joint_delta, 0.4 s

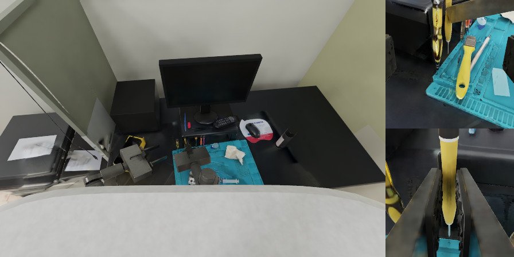R joints 117 -100 -147 -59 -46 39 73, 513 37 103, 89 26 -38, 28 -96 1, 8. L joints -83 -61 144 -94 2 -5 -14, 441 164 135, 54 -78 -32, -82 -57 1, 69. Torso joints 371. Base. Camera 63 0 909, 56 0 -83, 0 -100 0

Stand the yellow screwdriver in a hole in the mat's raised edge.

R498502502501497498501494 L500500500500500500500501 B500500500
